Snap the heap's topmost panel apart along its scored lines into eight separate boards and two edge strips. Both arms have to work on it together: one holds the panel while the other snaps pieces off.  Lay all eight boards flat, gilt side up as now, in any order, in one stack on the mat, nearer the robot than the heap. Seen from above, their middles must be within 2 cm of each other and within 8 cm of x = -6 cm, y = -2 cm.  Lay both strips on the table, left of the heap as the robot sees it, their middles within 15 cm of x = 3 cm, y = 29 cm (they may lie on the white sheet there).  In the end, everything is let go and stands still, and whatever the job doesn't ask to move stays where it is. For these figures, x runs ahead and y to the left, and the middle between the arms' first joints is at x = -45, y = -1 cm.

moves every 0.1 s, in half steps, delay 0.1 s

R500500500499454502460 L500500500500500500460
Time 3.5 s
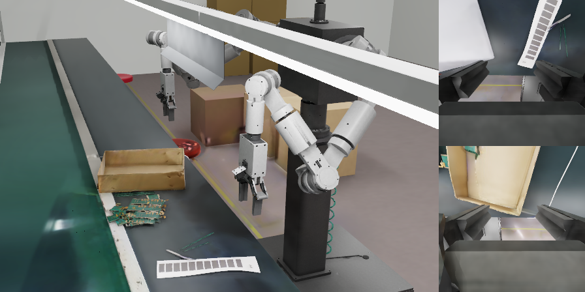C520 R442671799501600497466503594075e467635847 L518668576497600501463498593075e566637563

R501498498499408502460 L501502498500498500460
R500498500499446502460 L501502498500498500464e512488479
R500498500499492502476e495488515 L500500500500500500484e509488480
R501498498500500500495e495490509
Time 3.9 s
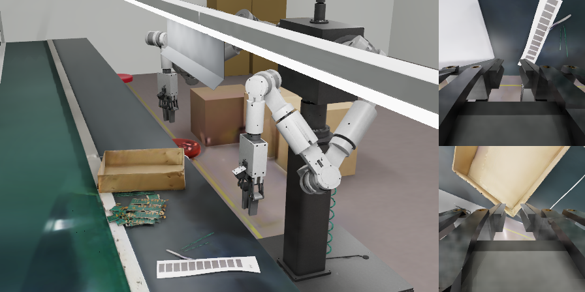C520 R442671799501600497432502573020e466632850 L518667576497600501463498593025e567636562

hold
hold
hold
R497502490497500501500e501502498
R486510467493496502500e502508488
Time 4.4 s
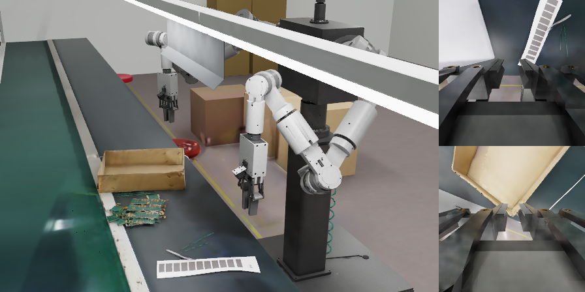C520 R442671799501600497431502573020e466632850 L518668576497600501463498593026e567636562

R474518436486488503500e504516476
R463526406479484505500e508524465
R452532383474482508500e512530453
R443538367472478513500e516534444
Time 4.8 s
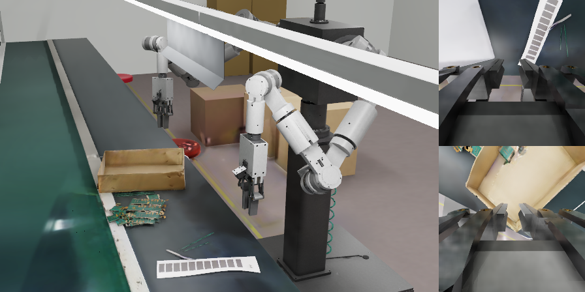C520 R434676780497598482423509564020e468636844 L518668576497600501463498593026e567636561

R439542357473476516500e520536437
R436544352474474520500e523536430
R437548354477474524500e530536428
R441552356480474527500e533534425
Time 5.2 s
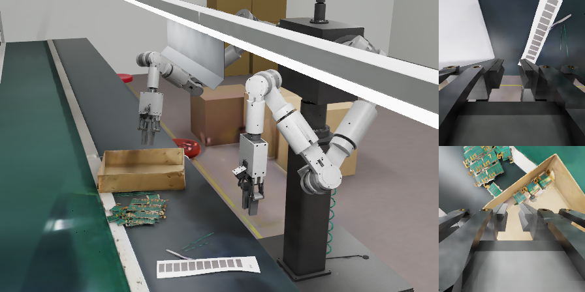C520 R419686749488592462411506545020e473644830 L518667576497600501463498593026e567636561

R447552362485474531500e538532424
R457552372489474532500e540528425
R468552382493476531500e542524430
R478550395496478530500e540518436
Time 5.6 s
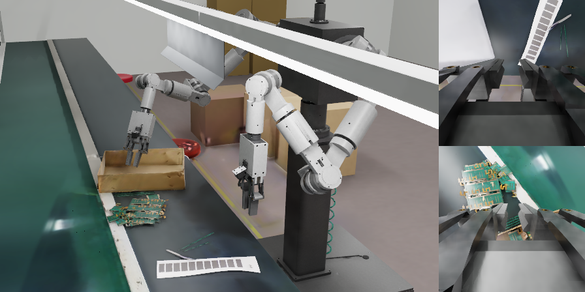C520 R409698722475583451404486526020e481650815 L518667576497600501463498593026e567636561

R489544405498478529500e537514443
R497536418501480526500e533510450
R503528433501482522500e528506457
R502518452501488515500e522504469
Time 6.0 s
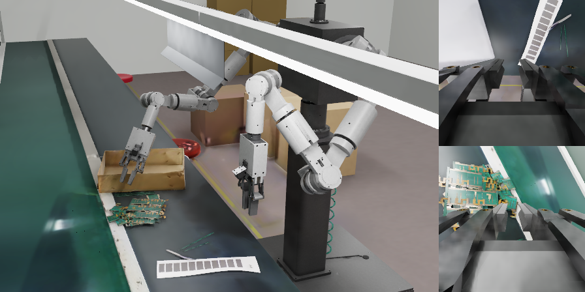C520 R407706704467578446406467510020e488653805 L518667576497600501463498593026e567636561

R504512472502494507500e510502483
R502504488e502500494
hold
hold
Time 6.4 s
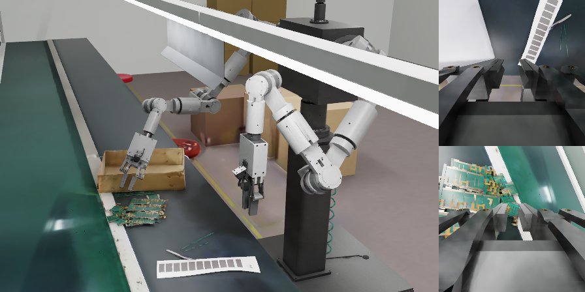C520 R408708701466577446407464507020e490653801 L518667576497600501463498593026e567636561

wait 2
R493510489e496496492
R484538467498496499500e488486474
R481556453e483478460
R486544461e486480467
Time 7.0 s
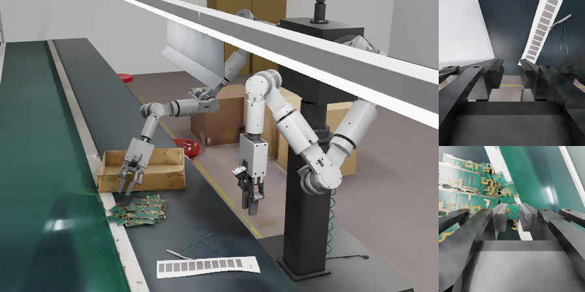C520 R405715696467577445407464506020e488651798 L518667576497600501463498593026e567636561

R496516482e493490485
R499500496
hold
hold
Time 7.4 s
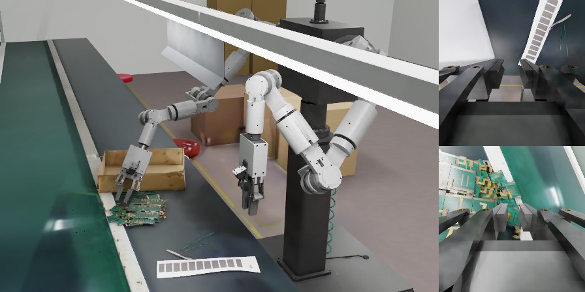C520 R404718693467577445407464506020e487649795 L518668576497600501463498593026e567636562

hold
L497502501e499500502
L487510506497502501500e494500504
L473518511494504500500e491500507
L460526516491504501500e485500512
L448536520488506504500e483504517
L436544524485510505500e479504522
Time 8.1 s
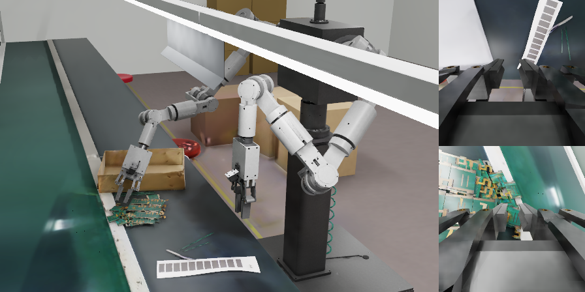C520 R404718693467577445407464506020e487649795 L510674579496600494466504594026e564636564

L427548527480514508500e476502525
L419552531478518509500e475502529
L413556537474524512500e471504534
L405556540469528515500e471504539
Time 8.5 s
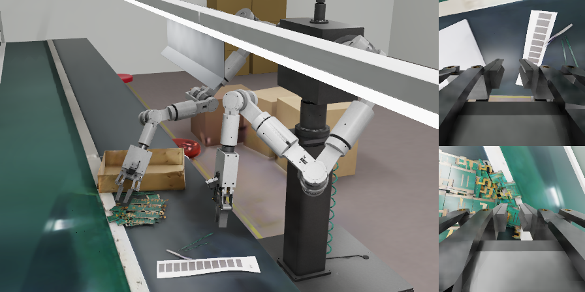C520 R404718693467577445407464506020e487649795 L493685586487597479478518596026e559637570

L398552547466534518500e468504542
L395544556465538520500e472504543
L395540569465544521500e471504547
L395532586464552523500e474504548
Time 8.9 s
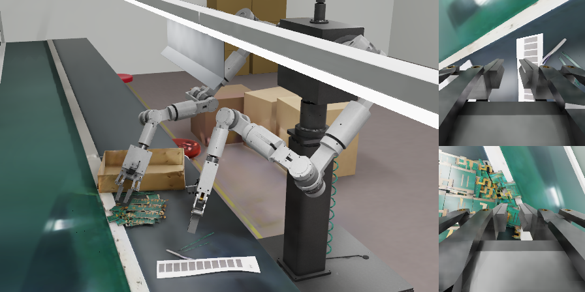C520 R404718693467577445407464506020e487649795 L470696598464585462501541591026e553638580

L402526603462558523500e476504551
L410520621462562523500e477504553
L425518639462564523500e479504552
L439518652463566521500e481504553
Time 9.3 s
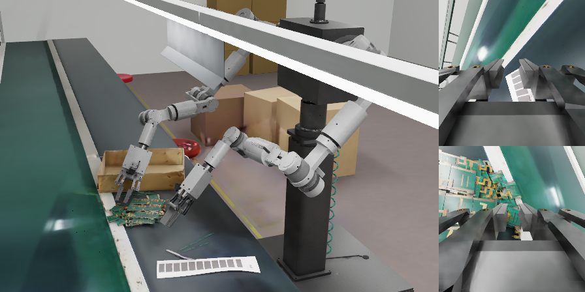C520 R404718693467577445407464506020e487649795 L451701623433565464529567568026e548639590

L459518664465568520500e484504550
L479522665466566518500e486504544
L499526659467562514500e488504545
L515530650473558511500e493502538
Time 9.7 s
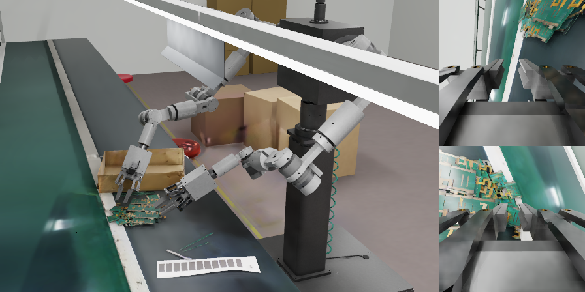C520 R404718693467577445407464506020e487649795 L445706658414549488544585529026e545640600

L527532633475552510500e493502531
L532532613478546509500e496502528
L532528590481538506500e496502522
L527520563485526505500e498502516
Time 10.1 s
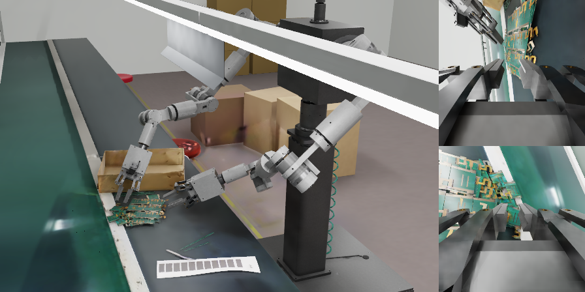C520 R404718693467577445407464506020e487649795 L452713684411543513543590496026e544640607

L516512533492514504500e499502510
L504504512497506501500e499500502
hold
hold
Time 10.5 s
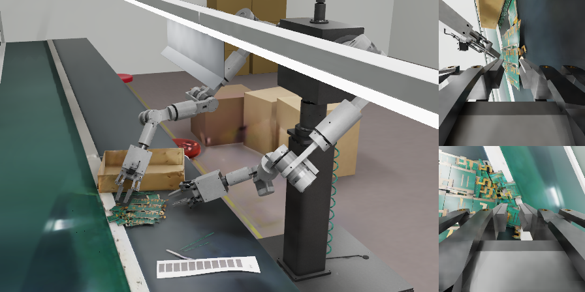C520 R404718693467577445407464506020e487649795 L453714688411542516542591492026e544640609

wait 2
L490512503e500502511
L468534508e499504533
L450546510e500504549
L459534509e500502540
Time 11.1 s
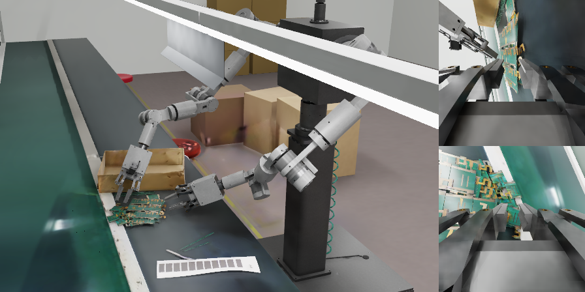C520 R404718693467577445407464506020e487649795 L447720688411542516542591492026e544641612

L485512505e500500519
L499502504
hold
hold
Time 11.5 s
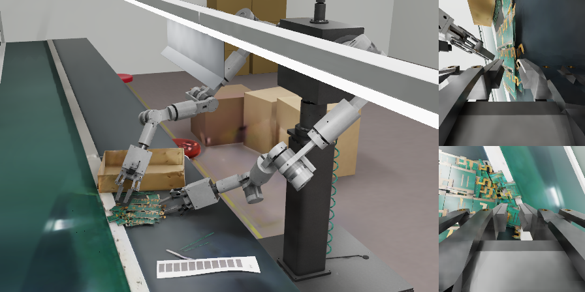C520 R404718693467577445407464506020e487649795 L445722689411542516541591492026e544641616

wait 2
R500508500 L496500501
R500516500 L493500502
R500516500 L492500504
R502514501 L492502504
R502512501 L495502502
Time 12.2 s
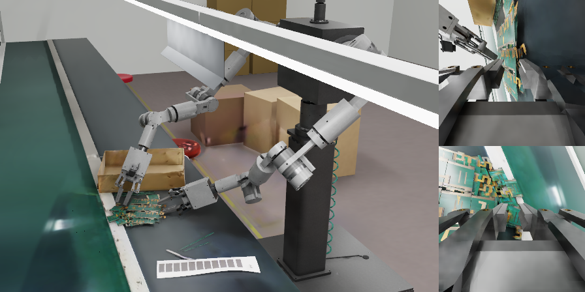C520 R404720693467577445407464506020e487650795 L443722689411542516541591492026e543641617

R507506498 L495500502
R509500499 L493500502
R511500500 L494500500
R509502499 L496500501
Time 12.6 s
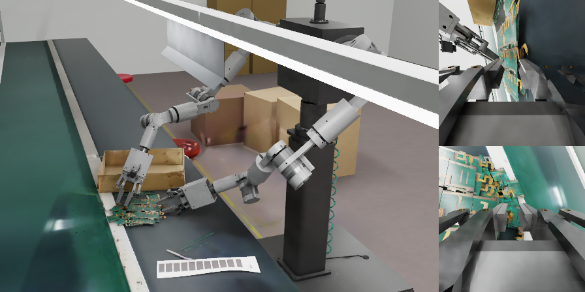C520 R405721693466576445407464506020e488650795 L441722689411542516541591492026e543640618

R509502499 L496500501
R506500500 L496500501
R504500499
R506500500 L499498502
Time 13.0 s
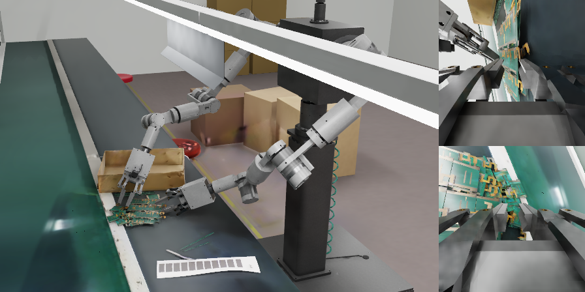C520 R407721692466576445407464506020e489651795 L441722689411542516541591492026e543640618

R506500500 L497498501
R504502499
R505502498
R506500500 L498498499
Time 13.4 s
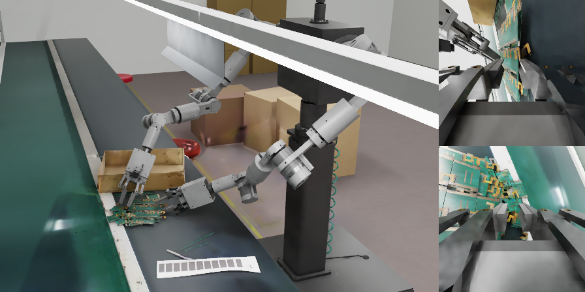C520 R408721692467576445407464506020e490651796 L440722689411542516541591492026e543640618

R506500500
R504500499
R504500499 L497500501
R506500500
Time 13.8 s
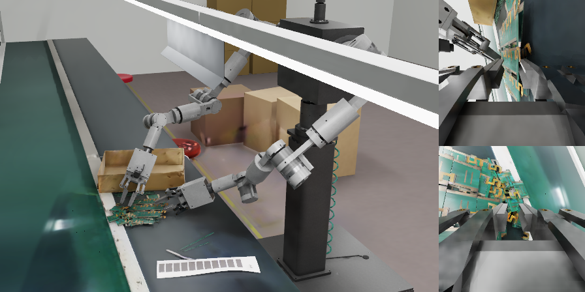C520 R409721692466576445407464506020e491652796 L440722689411542516541591492026e543640618

R506502500
R504502499 L498498499
R504500499
R504500499
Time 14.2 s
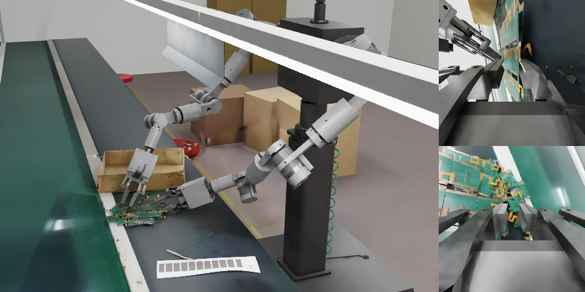C520 R410721692466576445407464506020e491652796 L440722690411542517541591492027e543640619

hold
hold
hold
hold
L502494501502498511493
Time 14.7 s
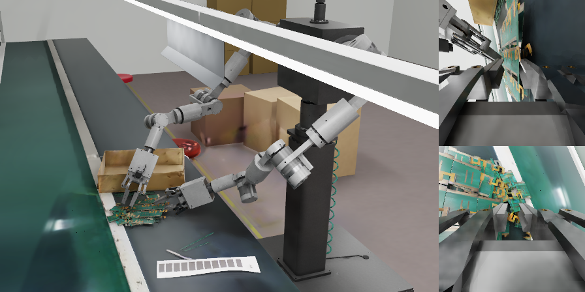C520 R410721692467576445407464506020e492652796 L439721689410540516540592493026e544641620

L504488499506498525493
L508488501504502529486
L508490503503502529492
R501490498 L505498504501500515484
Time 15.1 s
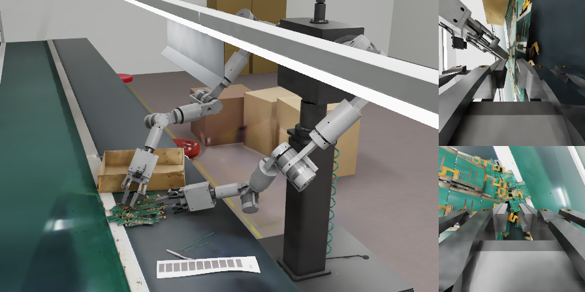C520 R410721692467576445407464506020e492652796 L440718689404522517522597497011e548645624

R500480500 L506508506499502504489
R499474502 L502504501
R501472503
R503474503
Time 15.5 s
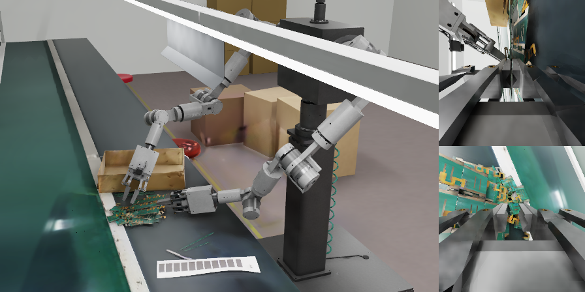C520 R411716691467576444407464506020e492652796 L441719690404521518521598496002e551647628

R503474503
R501474504
R499484504
R502484505 L500496500
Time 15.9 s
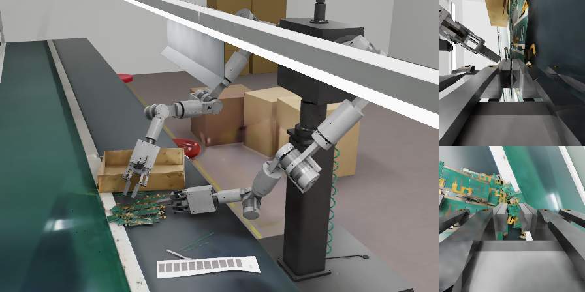C520 R412711692467576444407464505020e492653797 L441719690404521518521598496002e551647628

R507478509 L500496500
R507476511 L500498500
R507476511 L500496500501500503498
R507476511 L500496500
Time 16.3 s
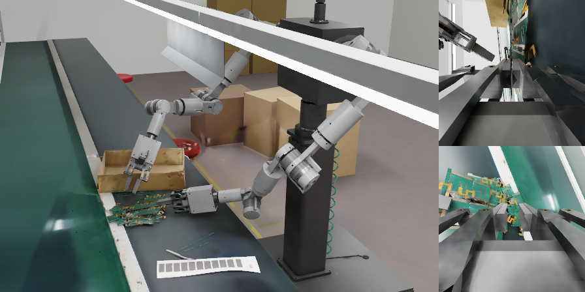C520 R414706694467576444407464505020e492653798 L441719689404520518520598496002e551647628

R505474510 L500498500
R507476511 L500498500
R504486506
R504486508 L503494499501500503498
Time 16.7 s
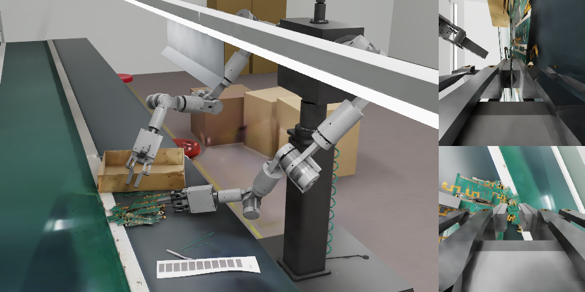C520 R415701696467576444407464505020e492654800 L441718690404519518519598496002e551647627

R506480513 L504490499
R506478513 L504490499499500502498
R508478513 L505488498499498502498
R506476513 L505490498501498503498
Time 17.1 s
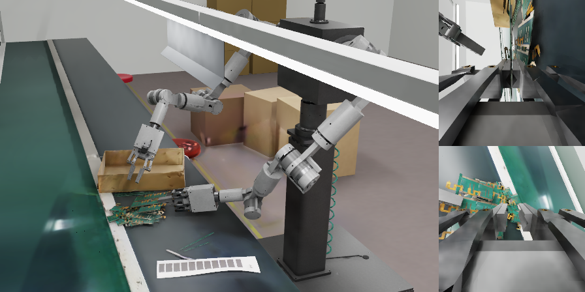C520 R416697699467576445407464505020e492654801 L442716690403518518518598496002e551647626

R507478511 L503492499
R507482511 L503492499501500503498
R506486508 L503492499
R513460522 L520474497501500504498
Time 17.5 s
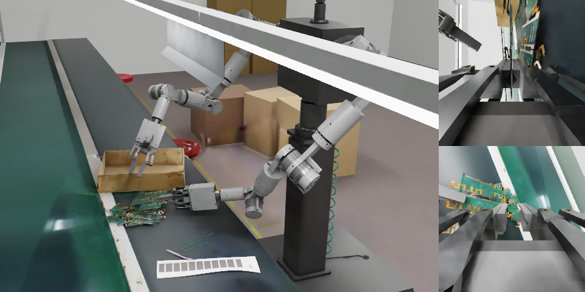C520 R418693701467577445407464505020e492654803 L443714689403516517516599497002e551647624

R523434536 L534456493501500509498
R513460522 L520472492
R502492505 L503494497
hold
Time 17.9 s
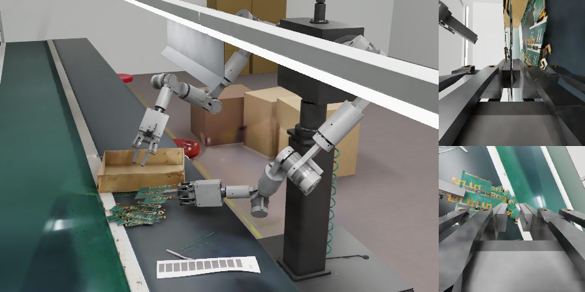C520 R421684705467576444407464506020e491655805 L447709688402512518512599498002e550646620

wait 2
L499496491499502504498e497498490
L497482467496504511498e495496473
L499468436492508523498e493494449
L509456416489516530498e492490427
